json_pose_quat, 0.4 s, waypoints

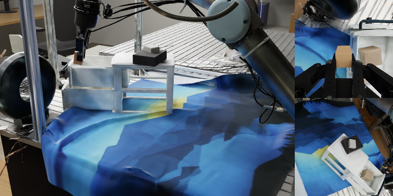R 821 155 237, 20 4 -98, 44 -90 5, 30. Camera 33 1107 564, 44 -82 -37, -88 -48 1
{"arm": {"position": [0.821, 0.155, 0.237], "rotation": [0.003, 0.968, 0.229, 0.100], "gripper": 0.030}}

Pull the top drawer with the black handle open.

{"arm": {"position": [0.873, 0.069, 0.228], "rotation": [0.063, 0.961, 0.235, 0.130], "gripper": 0.000}}
